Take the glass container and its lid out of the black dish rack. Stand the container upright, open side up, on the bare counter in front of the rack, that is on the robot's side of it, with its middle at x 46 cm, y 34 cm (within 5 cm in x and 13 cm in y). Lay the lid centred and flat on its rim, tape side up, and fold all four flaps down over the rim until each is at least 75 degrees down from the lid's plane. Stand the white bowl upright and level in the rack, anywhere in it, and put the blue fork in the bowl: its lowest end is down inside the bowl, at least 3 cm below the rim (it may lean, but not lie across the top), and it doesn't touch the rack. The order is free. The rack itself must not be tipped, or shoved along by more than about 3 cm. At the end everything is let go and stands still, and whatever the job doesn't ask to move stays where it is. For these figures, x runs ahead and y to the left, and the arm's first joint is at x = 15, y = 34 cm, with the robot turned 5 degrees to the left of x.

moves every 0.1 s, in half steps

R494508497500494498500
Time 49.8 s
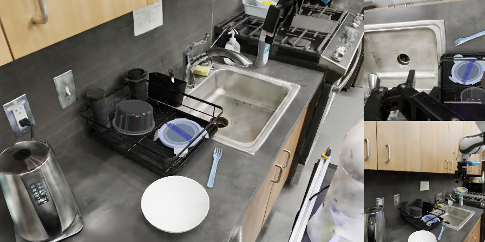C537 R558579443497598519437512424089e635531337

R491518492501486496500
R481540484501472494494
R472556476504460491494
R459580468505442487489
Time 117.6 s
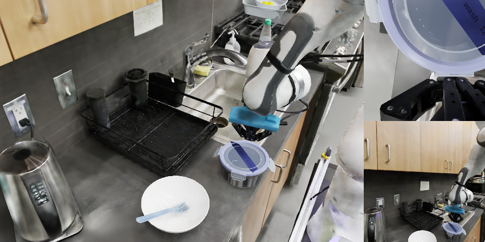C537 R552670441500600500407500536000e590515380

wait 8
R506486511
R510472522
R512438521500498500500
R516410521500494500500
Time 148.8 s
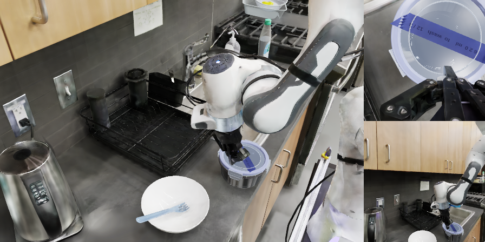C537 R535661414521597514557500418000e602515379

R488496498
R486496497
R488496498
R490496500
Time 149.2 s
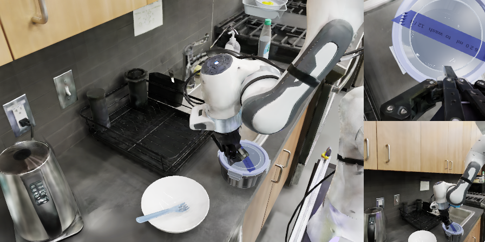C537 R534661414521597515558500419000e602515379

R492500501
R494502501
R494506501
R494510501
R494508501
R494508501
R494508501
R494508501
R494508501
R494508501
R494508501
R494508501
R494508501
R494508501
R494508501
R494508501
R494508501
R498502500
R504498501500500500500
R506482501
R506466499
R496440479503508505500
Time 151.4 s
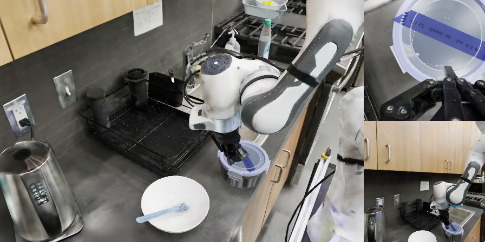C537 R534660414521597515558500419000e603515378

R484416456506512509500
R456418419513522517514
R436430384518530524509
R425454358521536528516
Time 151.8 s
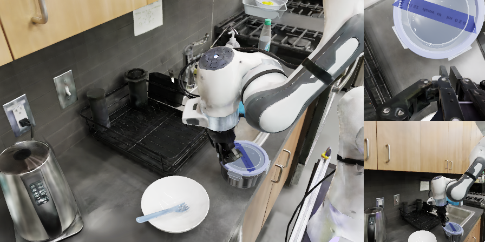C537 R527652407515597520552509415011e610516377

R425476348523540529507
R420488349523540531518
R414496352522542533509
R411506355521540530515
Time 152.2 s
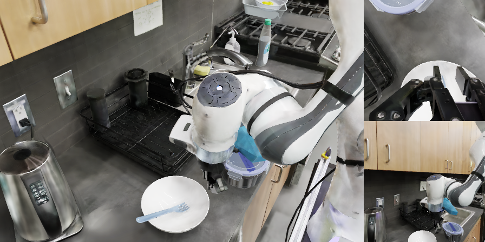C537 R513649382502595532530530409028e606515372

R402514360522540526507
R405532375517532519507
R409550387514526515500
R428552417511518508500
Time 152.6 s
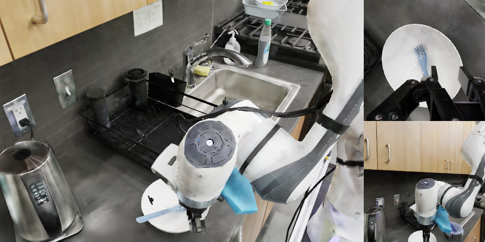C537 R503651365496592539514539409035e592514366

R442548440507514505500
R460530466506508503500
R473512481504504503500
R483500491
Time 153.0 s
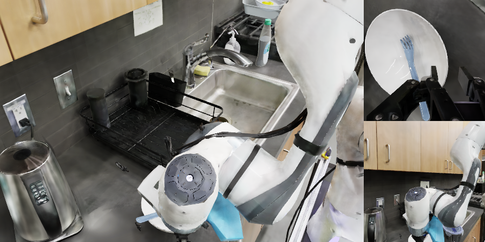C537 R497658358497591541509541409035e579516363

R491492492
R493490493
R495492493
R497492495
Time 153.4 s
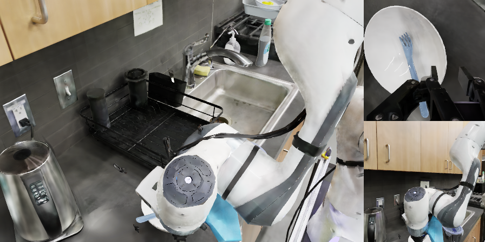C537 R496658357496591541508542409035e578516362

R500494500
R502496502
R501496504
R501496506
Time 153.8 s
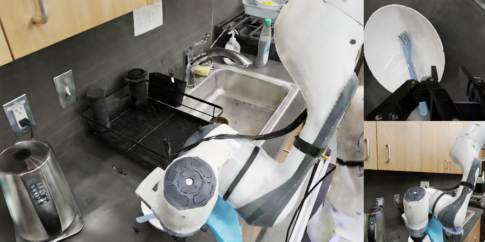C537 R496658356495591541508542409035e578516362

R503496507
R501496506
R501498504
hold
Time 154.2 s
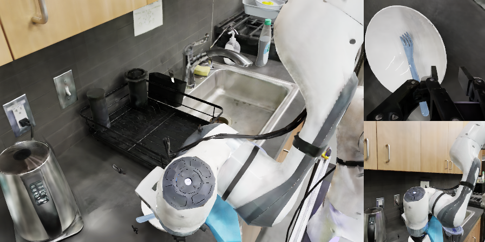C537 R496657357496591542508542410035e578516362

hold
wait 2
R501512504
R502528511
R503542517
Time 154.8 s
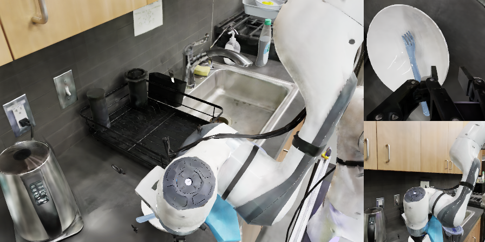C537 R495658358495590543508544410035e577516362

R505558519
R503566515
R502568513494502499500
R501554506494502499500
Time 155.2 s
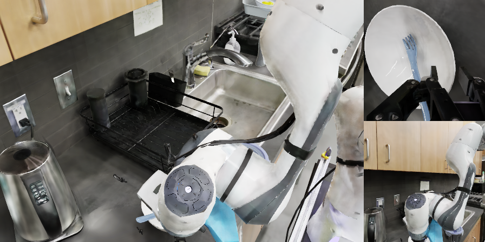C537 R496663362496589545508545411035e573517362

R500540500494502499500
R499526496494502501500
R495518493494500501500
R493516493494500501500
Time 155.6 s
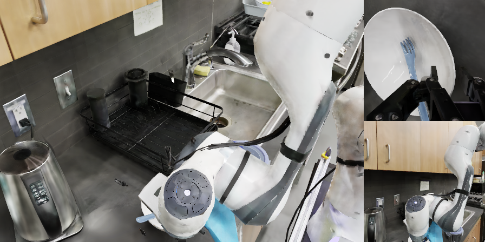C537 R496666362497589545508545411035e571518362

R495516493494500501500
R497516495
R499512496
R500508498
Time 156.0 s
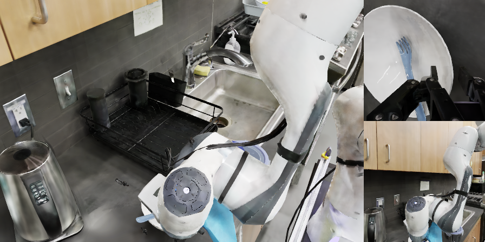C537 R496668362497591542507542410035e569519362

R498502498
R498498498
R498496498
hold
